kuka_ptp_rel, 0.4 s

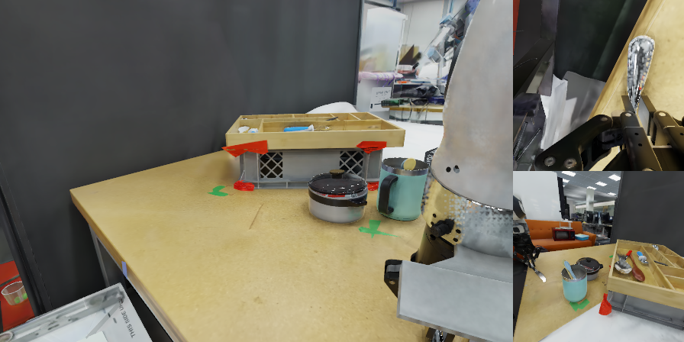R joints 19 26 19 -142 -51 151 159, 323 248 17, 6 -24 -97, 97 23 0, 13. Camera 323 564 304, 61 -72 -34, -77 -64 -4

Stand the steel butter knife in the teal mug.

PTP_REL {A1 -2.42, A2 -12.78, A3 5.10, A4 -4.48, A5 15.39, A6 -4.59, A7 -12.50}
GRIP(0.3)
